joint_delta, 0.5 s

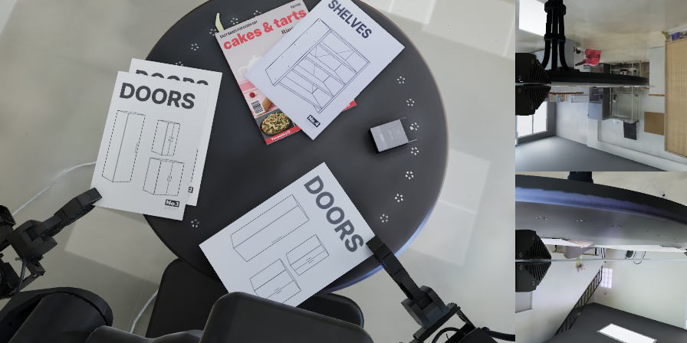R joints 26 -64 34 -100 69 -6 -49, 264 -172 57, 61 79 1, -6 4 100, 2. L joints 40 60 -18 -71 117 18 -77, 214 403 6, 79 -61 -1, 1 0 100, 2. Camera 154 34 1048, 19 5 -98, 26 -97 0

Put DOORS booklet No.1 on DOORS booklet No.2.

R236543553631633233459498 L502498509498495503501498
